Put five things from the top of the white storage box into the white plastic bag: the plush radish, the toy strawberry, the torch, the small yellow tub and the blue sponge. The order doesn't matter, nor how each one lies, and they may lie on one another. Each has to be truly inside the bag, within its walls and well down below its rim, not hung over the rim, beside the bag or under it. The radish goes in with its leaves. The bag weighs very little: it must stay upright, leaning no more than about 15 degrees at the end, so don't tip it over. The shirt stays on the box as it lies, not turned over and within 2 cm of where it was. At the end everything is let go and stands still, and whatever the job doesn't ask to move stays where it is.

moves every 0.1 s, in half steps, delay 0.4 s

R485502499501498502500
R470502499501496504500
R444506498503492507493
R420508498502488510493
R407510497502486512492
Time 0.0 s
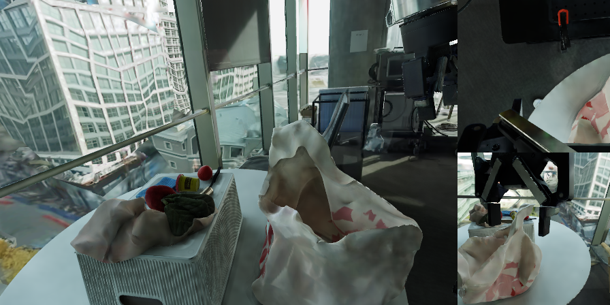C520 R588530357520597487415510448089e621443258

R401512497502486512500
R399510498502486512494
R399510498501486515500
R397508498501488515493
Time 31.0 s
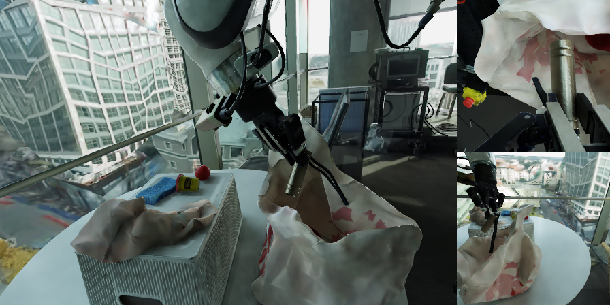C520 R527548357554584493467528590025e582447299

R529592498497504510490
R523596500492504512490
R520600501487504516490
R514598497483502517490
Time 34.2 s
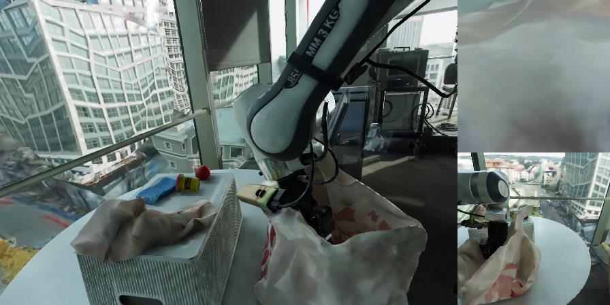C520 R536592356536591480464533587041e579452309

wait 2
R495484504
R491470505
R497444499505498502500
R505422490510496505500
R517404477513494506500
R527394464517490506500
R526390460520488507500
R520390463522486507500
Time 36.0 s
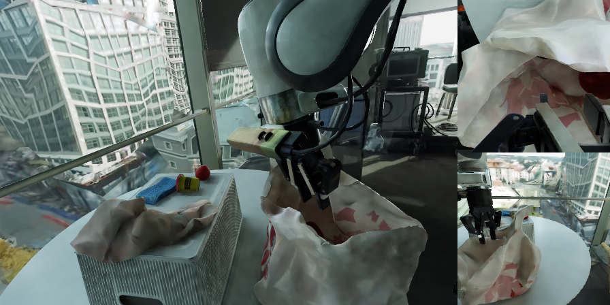C520 R530561352522598501452510587041e597441286

R429478572501490502505
R428486576498490501500
R429492583496492501505
R428496587494494500500
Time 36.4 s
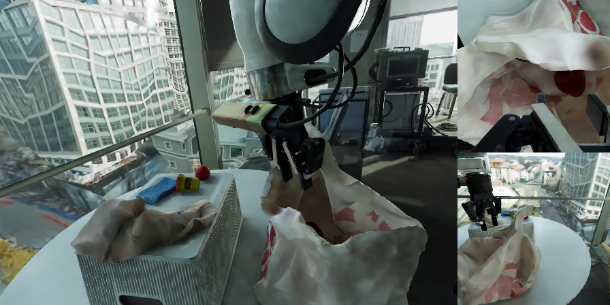C520 R521553358516599506449503586049e597441286

R431500588494494500505
R431502588493494503500
R430504586491496504500
R430504586491496504500
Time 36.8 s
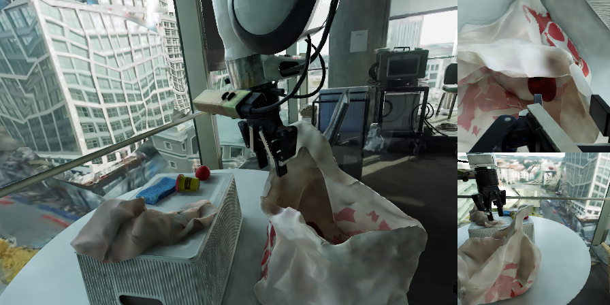C520 R511550367511599507446500584055e592443292

R430506586491496504505
R431508588491496504505
R433510587489496506507
R433512589489496506500
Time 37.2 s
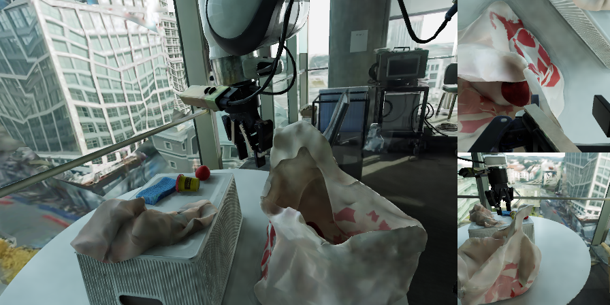C520 R502550379507600506445499583058e585447301

R436512591489496506505
R436512591489496506500
R434514591488496509500
R434514591489496511500
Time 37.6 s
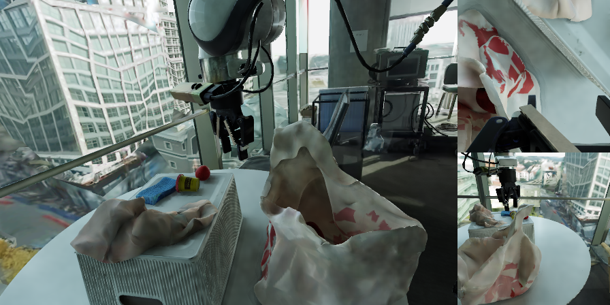C520 R493550390502600504444498583066e578453310

R439516587489496511500
R447516580490496508500
R453516567491496505500
R462514546493496503500
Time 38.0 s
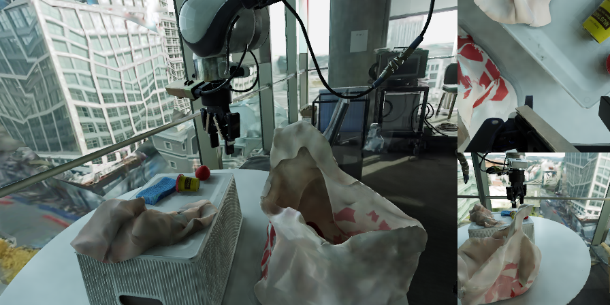C520 R485550402496600501444497583068e573461319

R467512538494494502500
R471510530494494502500
R475510529494496502500
R478510526494496502500
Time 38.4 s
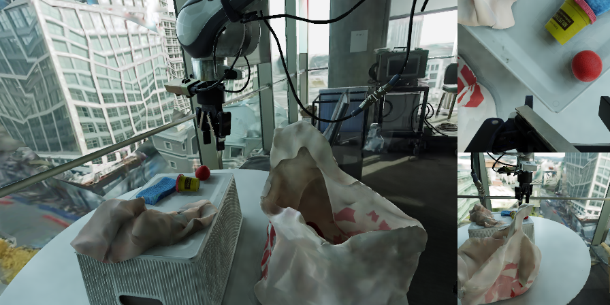C520 R479551412491600498444496583068e568469326

R481512522494496502500
R482512520494496502500
R483512517494496502500
R483512517496496501500
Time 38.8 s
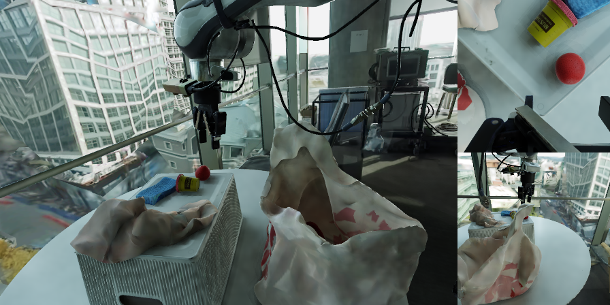C520 R476551416488599497444496583068e566475330

R485512512
R489512506
R492512501495496498500
R495510498495496498500
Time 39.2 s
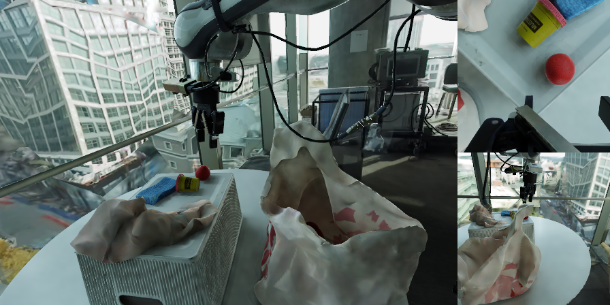C520 R474551419486599497444495583068e564479332

R495510498495496498500
R495510498
R496510500
R496506501
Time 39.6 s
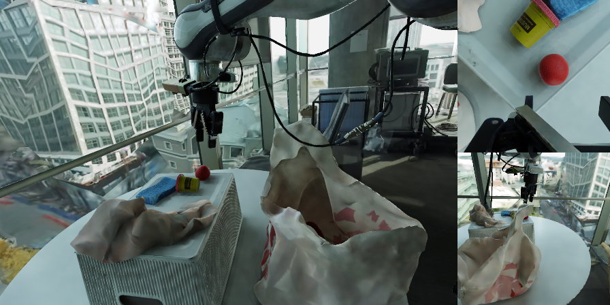C520 R473551420486599496444495583068e564481333

R496502501
hold
R499496498
R499496498
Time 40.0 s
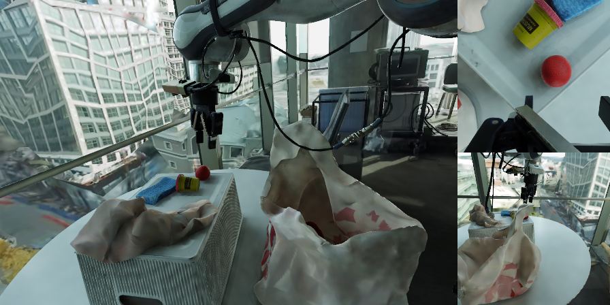C520 R473553420487599494442497582068e563483334

hold
hold
R504500500
R504500500
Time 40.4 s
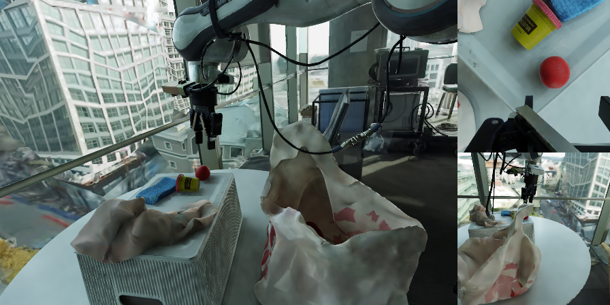C520 R472552420486599494442497582068e562485334

R504500500
R504500500
R501514497496502501500
R496526495491500505500
R491548493487500511500
R486568492482500515500
R488578496486500514500
R485576499491500510500
R485564499497500508500
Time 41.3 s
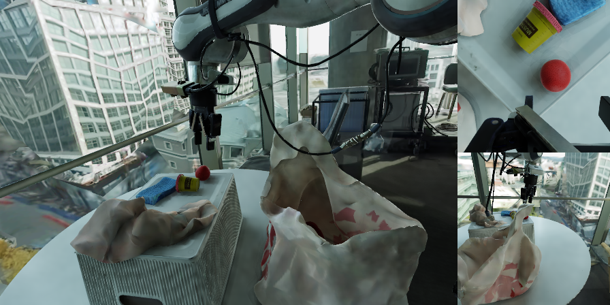C520 R472554419485598491442499582068e562486335

R482550498500500506500
R482538498502500506500
R487530499502500506500
R489526498
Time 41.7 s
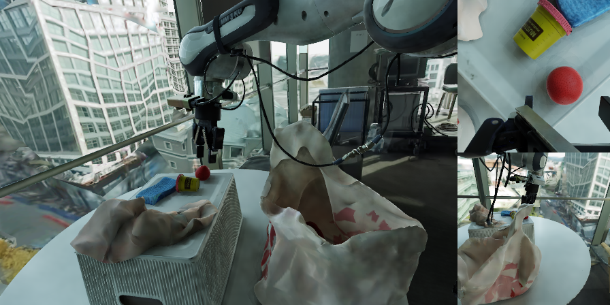C520 R472565418482597484443502582068e562489337

R489522498
R489520498
R489522498
R489522498
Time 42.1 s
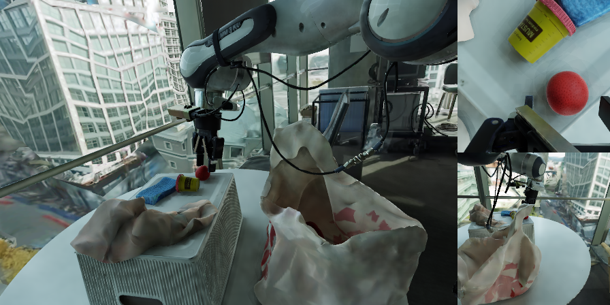C520 R471571418481597485443502582068e562491338

R489520498
R489516498
R489510498
R489506498
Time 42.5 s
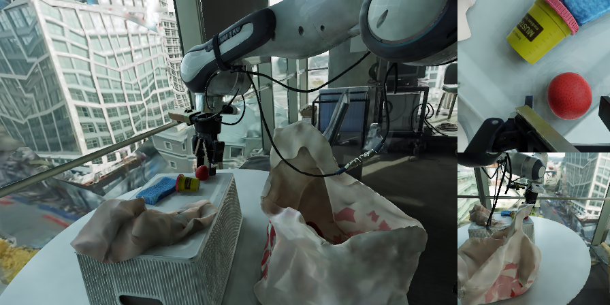C520 R471573417481597485443502582068e562492338

R489504500
R489504500
R491504499
R496504500501500502460
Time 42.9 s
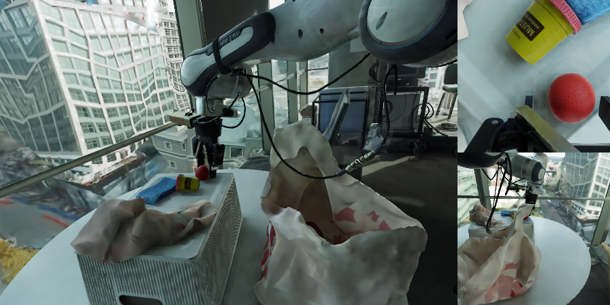C520 R470574417481597485443502582068e562492338

R500500500501500502460
R502500499500500500460
R504498500498500501460
R505498496497500499460
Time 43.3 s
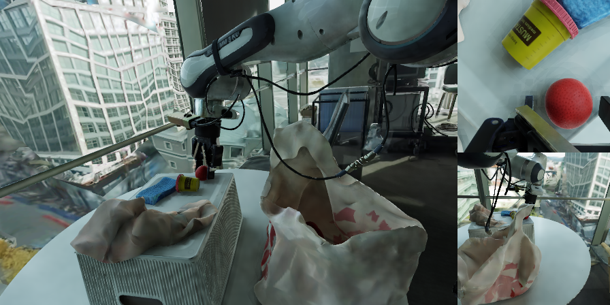C520 R469575417480597485443500582065e562492338

R507500495497498499460
R507500495497498499460
R505500496499498498460
R505500496
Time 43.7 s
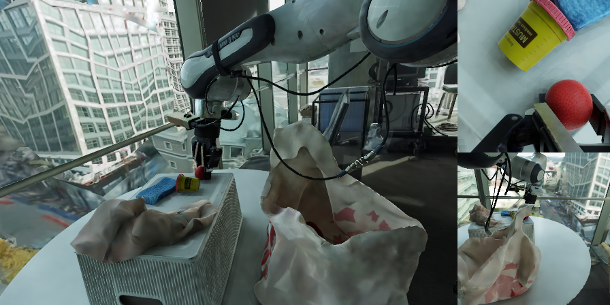C520 R468575418479597486443499582043e562492338

R505500496
R505500496
R505500496
R504500499
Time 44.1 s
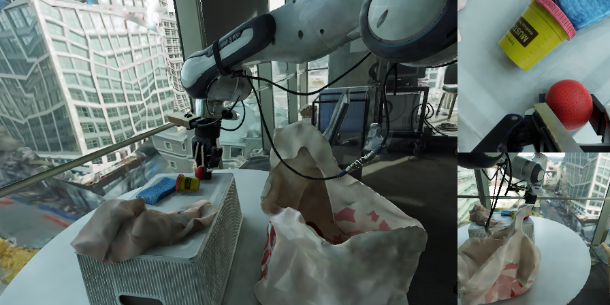C520 R468575418479597486442499582043e562492338

hold
hold
hold
R502486499
R504470499
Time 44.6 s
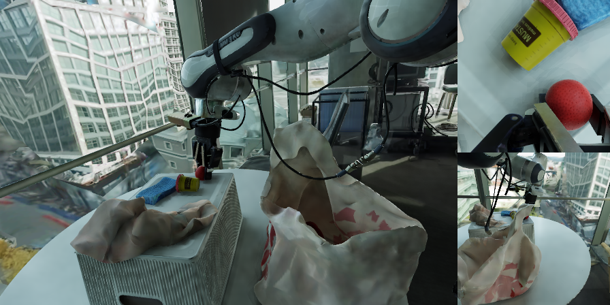C520 R469575417479597485442500581043e562491338

R504444499
R503420501
R514416486504502494490
R525422471507502491490
R539440451509504484490
R551456438513504478490
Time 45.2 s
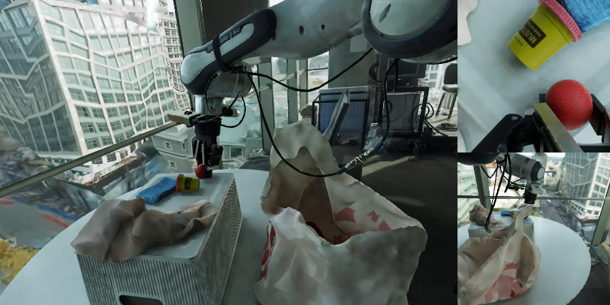C520 R470569416480597484441501581043e563488336

R559464431516504475490
R561468430518506474490
R562468432519506478490
R563470434520506480490
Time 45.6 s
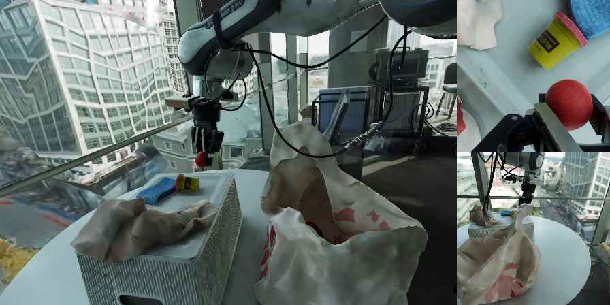C520 R473561410484598484440503580043e565480332

R562470438521504481490
R562470438523504481490
R560470439523504481490
R558470439521504483490
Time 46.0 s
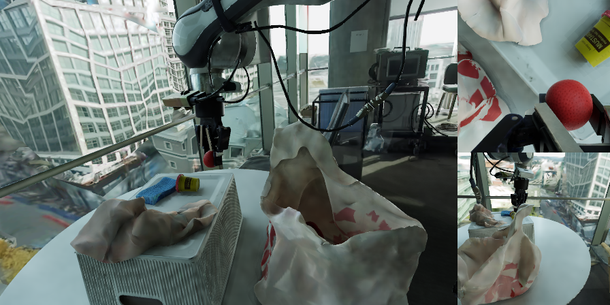C520 R482557399497599488441507580043e568467323

R555470441522504485490
R555472443522502485490
R556474445523502487490
R554476445523502487490
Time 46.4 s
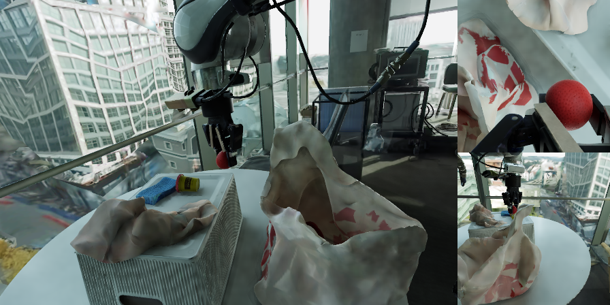C520 R492555388508599494442510581043e573457314

R555480447524502489490
R556484449522502490490
R557490453522502492490
R556494455522502492490
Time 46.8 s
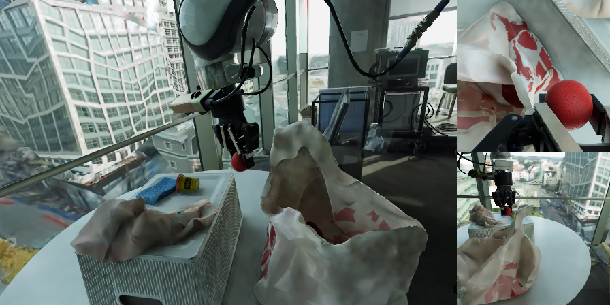C520 R502552377518598499443511581043e579450305

R556502462523504493490
R555508464521504494490
R553518469521504499490
R551526476520504501490
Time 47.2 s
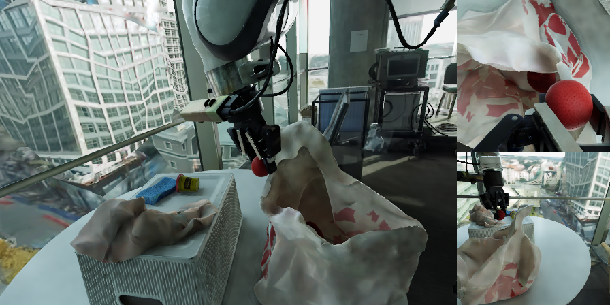C520 R513552367527596504444512582043e585445297

R545538483519506506490
R538546488518508508490
R530554495515510511490
R522560500512512515490
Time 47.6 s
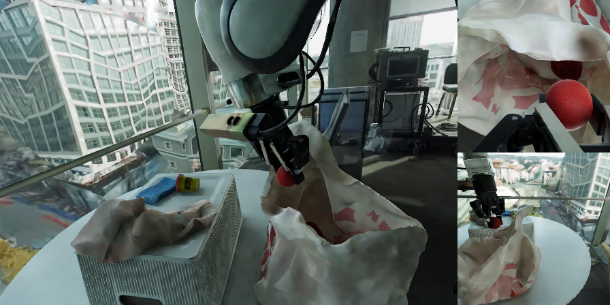C520 R526558359533594508448511584043e592443291

R513566506510512520490
R505570509508514522490
R499572509507516525490
R492574507504518528490
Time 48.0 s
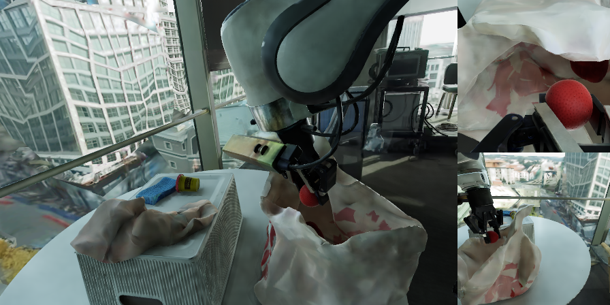C520 R534567355532594509452508587043e595442289

R488578507501518532490
R485582506499520532490
R488580507497520531490
R486572509496518529490
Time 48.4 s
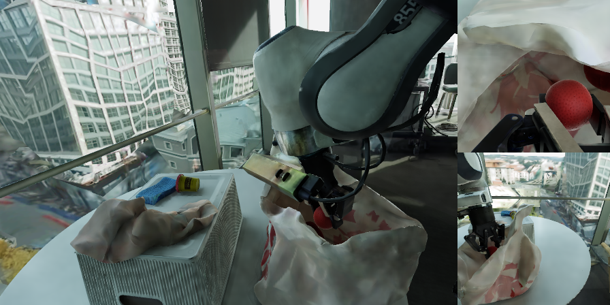C520 R539579353525597507457504590043e595442290

R482558515497512525490
R480546520500508522490
R479536523501506519490
R477530524501506519490
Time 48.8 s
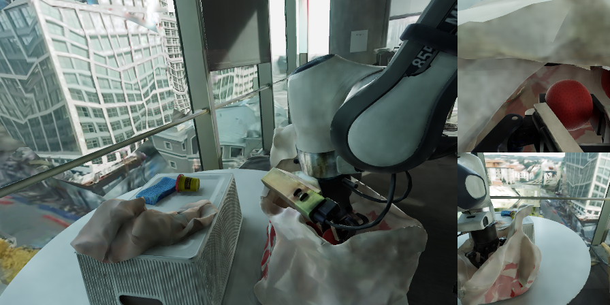C520 R543592350512599501467503595043e594443293

R477524524502504516490
R476518526503502514490
R474516527503502514490
R474514527502502512490
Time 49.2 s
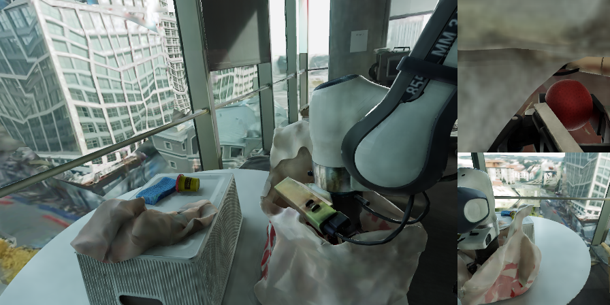C520 R544598349506600499471503596043e592444296

R474516527502502512490
R474516527504502511490
R471512526506500511490
R469506527505500509490
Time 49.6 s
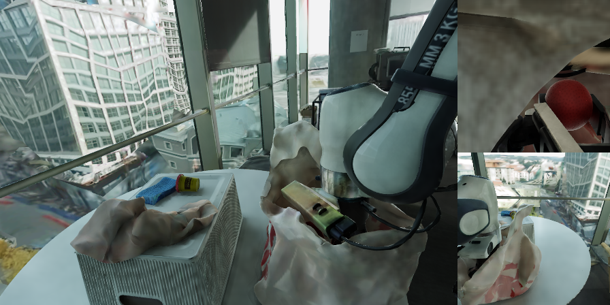C520 R546601348502600496474504596043e590444299

R467502525505498507490
R466498528505498507490
R466498528507498506516
R466498528507498506516
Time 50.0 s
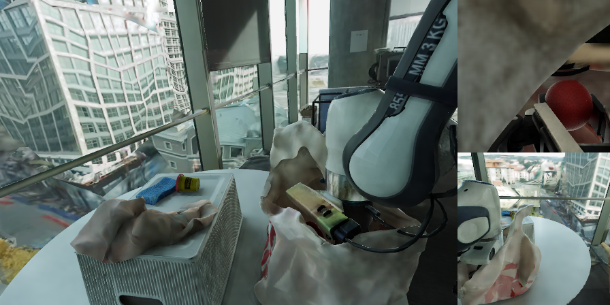C520 R546603348500600496475504597043e590445300

R469498527504500505516
R475500520503500503509
R486502514
R494504507
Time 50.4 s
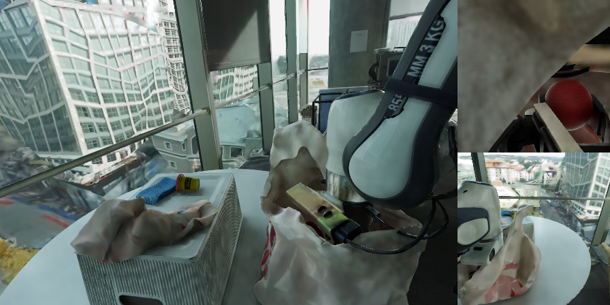C520 R545603349498600497474502597049e589445300

hold
hold
hold
R502496499
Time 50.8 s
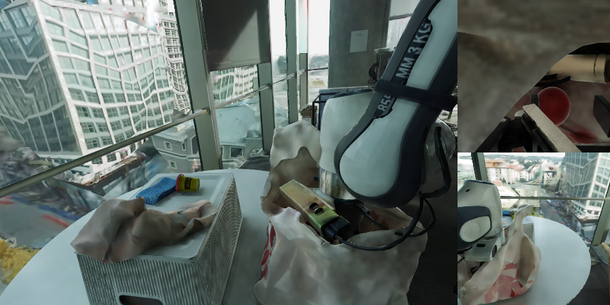C520 R542603352497600499474501597059e588446301

R502496499
R502496499
R502496499
R502496499
R502496499
R502496499
R502496499
R502496499
R502496499
R502496499
R504498499
R503498497
R503500497
R505500496
R503486497
